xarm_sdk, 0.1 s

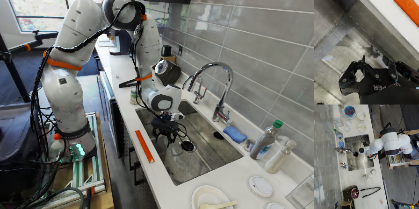R 412 -64 113, -20 -19 -96, -71 71 0, 68. Camera 123 -592 803, 34 75 -57, 93 -37 6
arm.set_servo_cartesian([412.0, -63.8, 113.0, 179.9, -16.0, -135.1])
arm.set_gripper_position(658)

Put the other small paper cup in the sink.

arm.set_servo_cartesian([411.6, -63.8, 122.6, 179.9, -16.0, -135.2])
arm.set_gripper_position(846)
